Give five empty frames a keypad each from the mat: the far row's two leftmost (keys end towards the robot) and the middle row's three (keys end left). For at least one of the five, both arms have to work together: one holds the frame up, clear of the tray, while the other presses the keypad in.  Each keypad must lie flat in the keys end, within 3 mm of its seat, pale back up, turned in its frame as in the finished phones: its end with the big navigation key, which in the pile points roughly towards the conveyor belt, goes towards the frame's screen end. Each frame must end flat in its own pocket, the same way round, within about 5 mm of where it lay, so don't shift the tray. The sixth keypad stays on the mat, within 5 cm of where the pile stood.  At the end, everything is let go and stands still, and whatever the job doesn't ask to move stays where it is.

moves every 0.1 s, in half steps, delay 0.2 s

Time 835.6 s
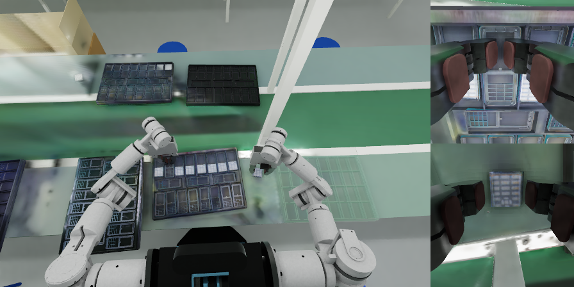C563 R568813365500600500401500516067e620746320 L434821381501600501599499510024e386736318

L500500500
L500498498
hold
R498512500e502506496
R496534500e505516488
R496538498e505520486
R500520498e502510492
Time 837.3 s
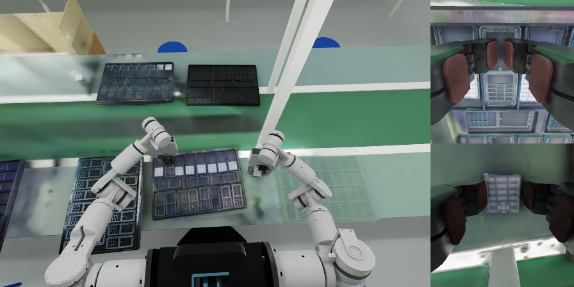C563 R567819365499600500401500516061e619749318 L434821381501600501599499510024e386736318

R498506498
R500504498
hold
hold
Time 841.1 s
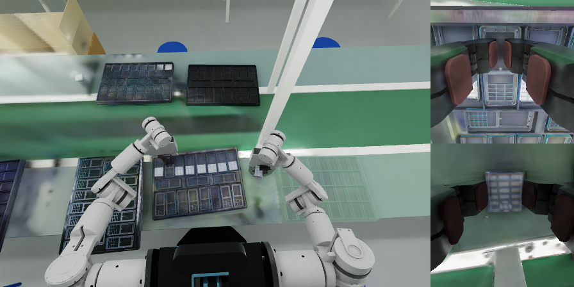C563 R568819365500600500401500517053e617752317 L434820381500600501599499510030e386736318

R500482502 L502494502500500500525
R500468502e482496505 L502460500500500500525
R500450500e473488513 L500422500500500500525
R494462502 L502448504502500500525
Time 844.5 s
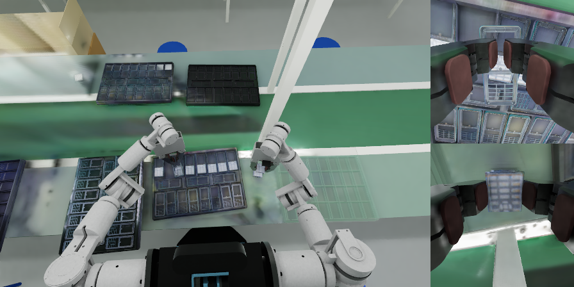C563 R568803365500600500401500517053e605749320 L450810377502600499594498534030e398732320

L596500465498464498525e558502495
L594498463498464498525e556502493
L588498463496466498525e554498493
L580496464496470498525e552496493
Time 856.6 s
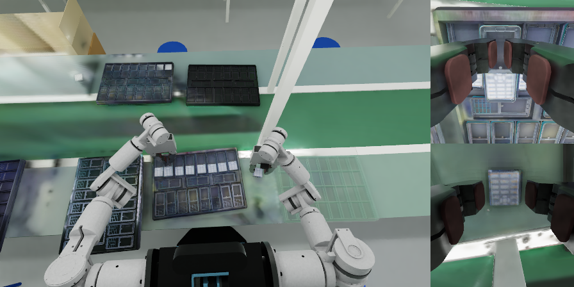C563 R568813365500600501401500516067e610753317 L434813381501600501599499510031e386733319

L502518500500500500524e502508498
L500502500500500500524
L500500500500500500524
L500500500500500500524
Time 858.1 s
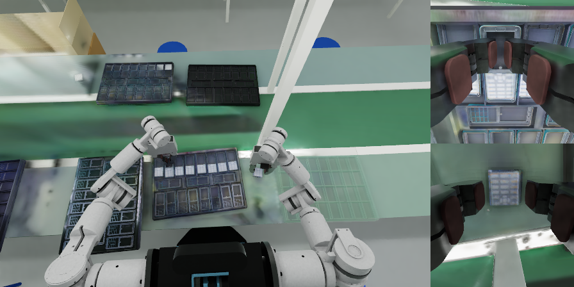C563 R568813365500600501401500516067e610753317 L434819381501600501599499510031e386735318

L500504498500500500524
L500504498500500500524
L500502500500500500524
L500502500500500500524
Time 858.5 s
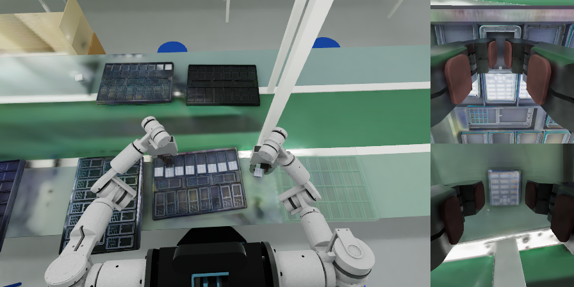C563 R568813365500600501401500516067e610753317 L434820381501600501600499510032e386736318

L500504500500500500524
L500504500500500500524
L500502500500500500524
L500504500500500500524
L500504498500500500524
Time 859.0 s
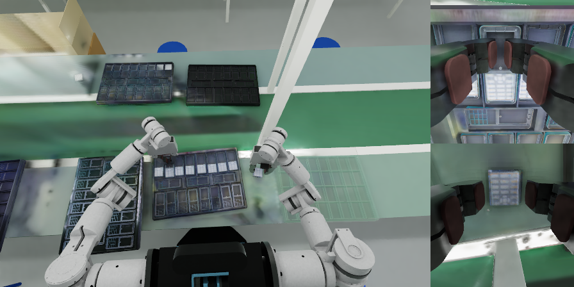C563 R568813365500600501401500516067e610753317 L434820381501600501600499510032e386736318

L500500500500500500524
L500500500500500500524
L500498500500500500524
L502498500500500500524
L500500500500500500510
L500500500500500500510
L500500500500500500505
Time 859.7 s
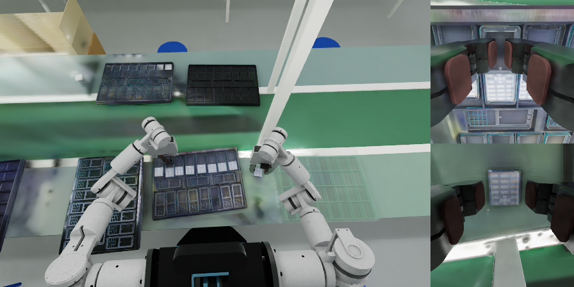C563 R568813365500600501401500516067e610753317 L434820381501600501600499510032e386736318

L500500500500500500505
hold
hold
L500500500500500500481
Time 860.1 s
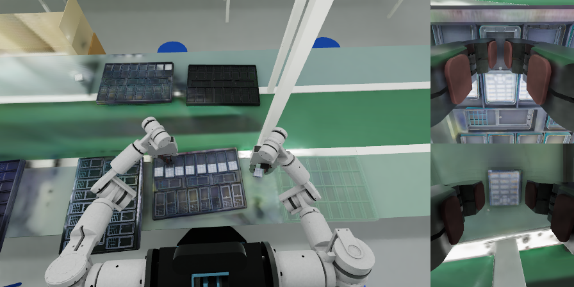C563 R568813365500600501401500516067e610753317 L434820381501600501600499510032e386736318

L500500500500500500481
hold
L500500500500500500506
hold
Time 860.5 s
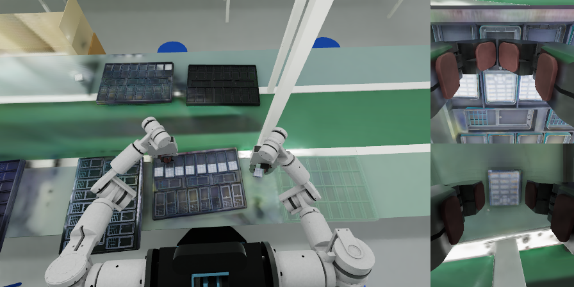C563 R568813365500600501401500516067e610753317 L434820381501600501600499510016e386736318

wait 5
L498498500
L500484502
L502470502
L490446501500484500523
L480426501500470500523
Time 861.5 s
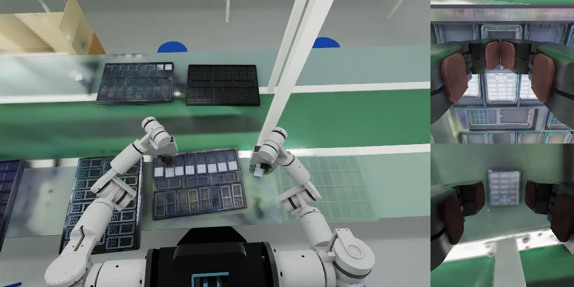C563 R568813365500600501401500516067e610753317 L434818381500600501600499510015e386734318

L478420501502466500527
L478422501502466500521
L480422501500468500527
L478422501500466500520
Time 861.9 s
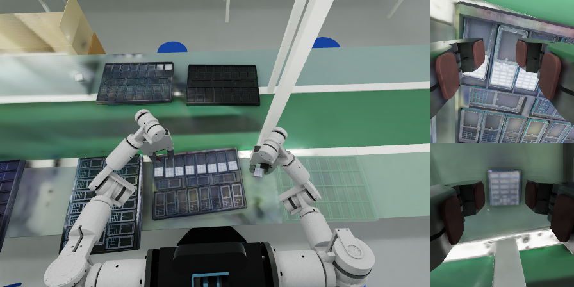C563 R568813365500600501401500516067e610753317 L428802380500600500594500535060e385729320

L478420501502466498527
L478422501502466498521
L488456503500482500506e518484505
L500488502e516500503
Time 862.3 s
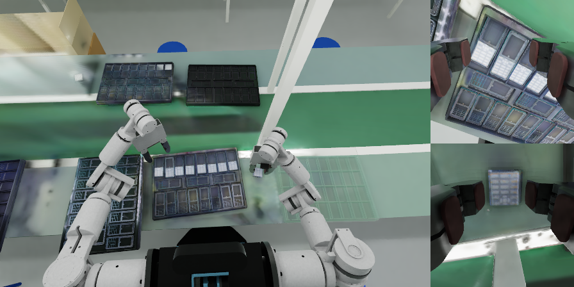C563 R568813365500600501401500516067e610753317 L423785380500600501581499559102e386723322

L504500498
hold
hold
R498514498e502506496
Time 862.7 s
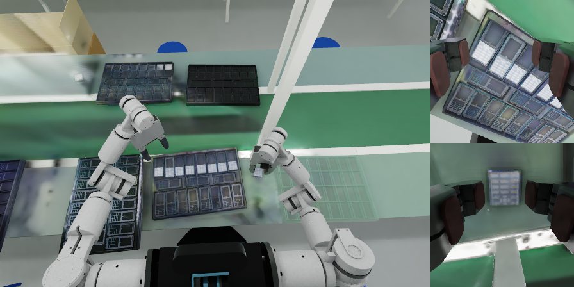C563 R568813365500600501401500516067e610754317 L424783381500600502580499559101e388721323

R498538498e507518486
R500544496e507520484
R500522496e502510492
R500504498
hold
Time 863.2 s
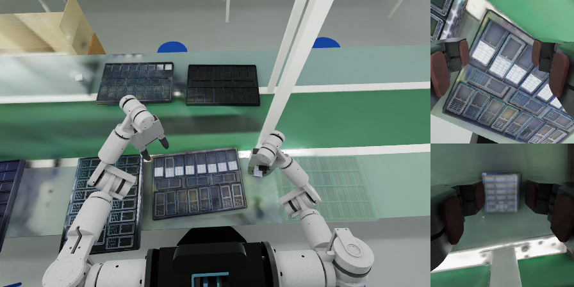C563 R567820364499600500401499516067e611756315 L424783381500600502580499559101e388721323

hold
hold
R502500502500500500495
R502502504500500500495
R502502504
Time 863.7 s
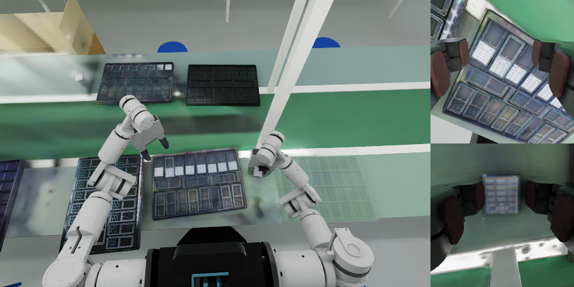C563 R567820365499600500401499516061e611757315 L424783381500600502580499559101e388721323

R502500502
R502502502
hold
hold
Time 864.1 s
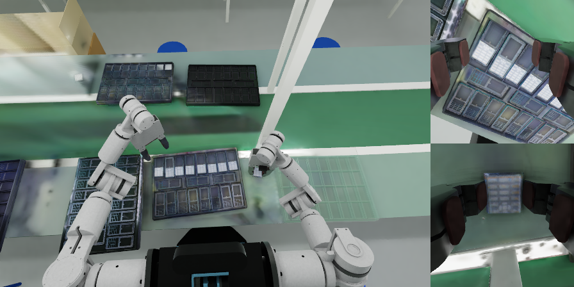C563 R567820365499600500401499516061e611757315 L424783381500600502580499559101e388721323

R502502500
hold
Re488506497
R500502500e488506495
R498504498
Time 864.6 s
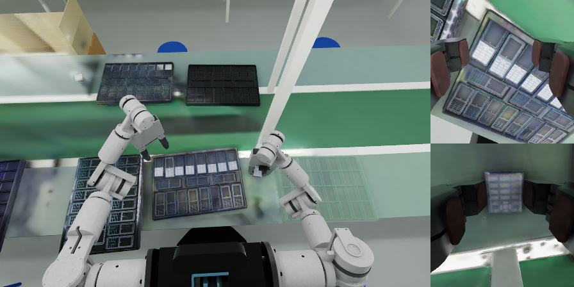C563 R569820366500600501401500517061e611757314 L424783381500600502580499559101e388721323

hold
hold
hold
R500498500
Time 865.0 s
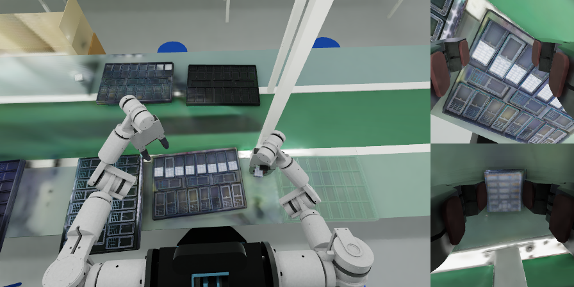C563 R568820366500600501401500516061e611757314 L424783381500600502580499559101e388721323

R500496500
hold
R500500500500500500493
R500500500500500500493
hold
R502502500
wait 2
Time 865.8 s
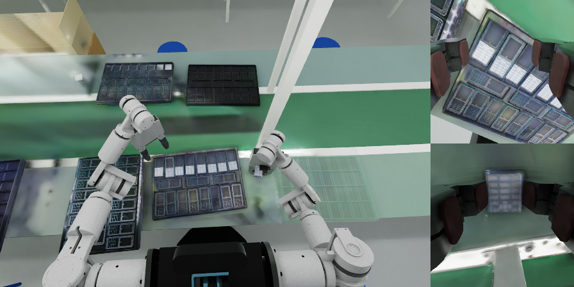C563 R568820366500600501401500517054e610757314 L424783381500600502580499559101e388721323

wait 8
R500502500
hold
hold
hold
hold
hold
R500502500
hold
hold
hold
hold
hold
Re500500500
R500502500500506500500e500500500
R500502500500516500500e500500500
R500500500500522500500e500500500
R500500500500526500500e500500500
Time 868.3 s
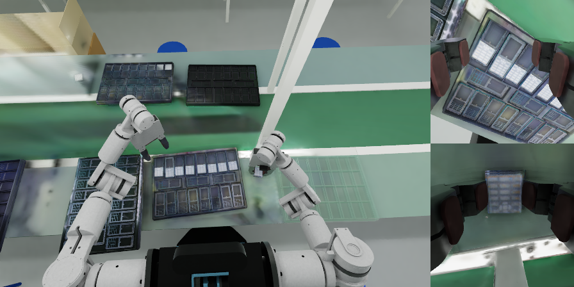C563 R568821366500600501402500522053e610757314 L424783381500600502580499559101e388721323

R500500500500532500500e500500500
R500500500500538500500e500500500
R500500498500542500500e500500500
R500500500500544500500e500500500
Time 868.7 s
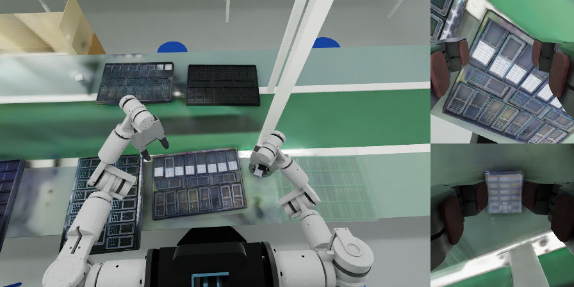C563 R569820366500600501411499546053e610757314 L424783381500600502580499559101e388721323

R500500500500546500500e500500500
R500500500500548500500e500500500
R500500500500550500500e500500500
R500500500500550500500e500500500
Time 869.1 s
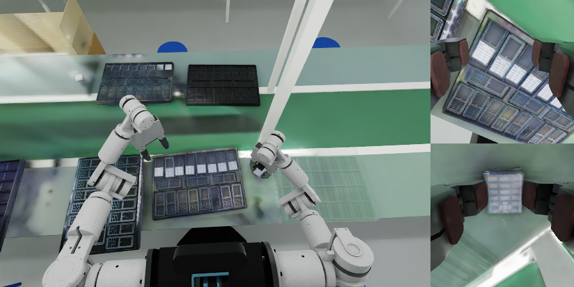C563 R569820366500600501433499575053e610757314 L424783381500600502580499559101e388721323

R500500500500550500500e500500500
R500500500500550500500e500500500
R500500500500548500500e500500500
R500500500500548500500e500500500
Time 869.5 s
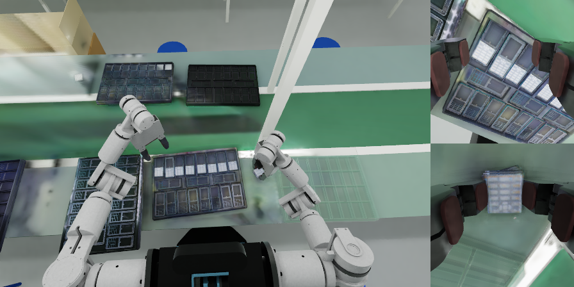C563 R569820366501600501468499595053e610757314 L424783381500600502580499559101e388721323

R500500500500544500500e500500500
R500500500500540500500e500500500
R500500500500538500500e500500500
R500500500500534500500e500500500
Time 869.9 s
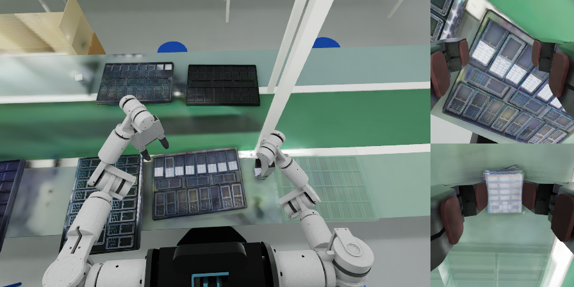C563 R569820366501600501503499600053e610757314 L424783381500600502580499559101e388721323

R500500500500528500500e500500500
R500500500500522500500e500500500
R500500500500516500500e500500500
R500500500500510500500e500500500
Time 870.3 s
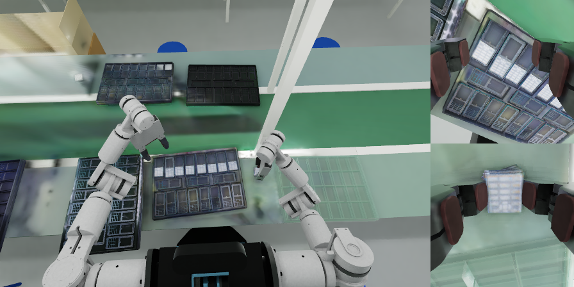C563 R569820366501600501525499597053e610757314 L424783381500600502580499559101e388721323

Re500500500
hold
hold
hold
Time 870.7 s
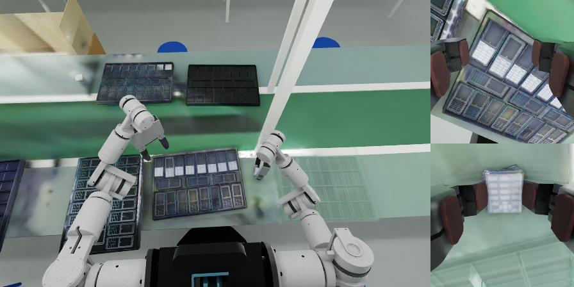C563 R569820366501600501529499596053e610757314 L424783381500600502580499559101e388721323

hold
R500500500500490500500
R500500500500480500500
R500500500500488500500e480510493
Re470516490
R494498496
R496494498
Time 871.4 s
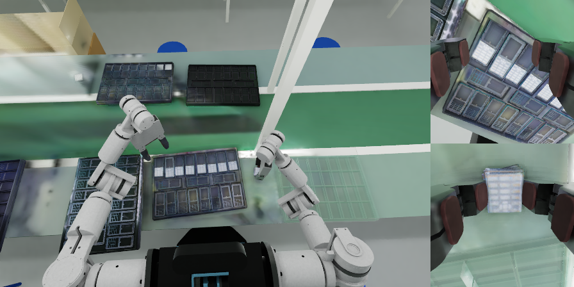C563 R569820366502600502520498598053e609758314 L424783381500600502580499559101e388721323

R498484500
R500474500e470498502
R500462502e462496506
R492458500
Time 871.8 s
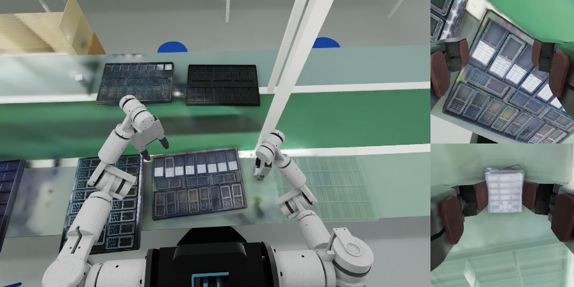C563 R569818366502600501520499598053e606758314 L424783381500600502580499559101e388721323

R496474502
R498494502
hold
hold
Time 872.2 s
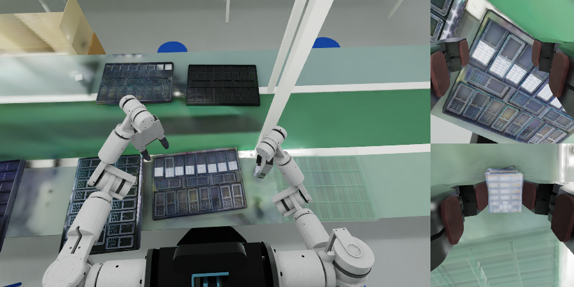C563 R569812366501600501520499598053e601756316 L424783381500600502580499559101e388721323

R470500500500496502500e488492505
R390500496500484502500e453476513
R309502483500474500500e415454521
R270504461500472500500e393440520
R283506444502474498500e389438510
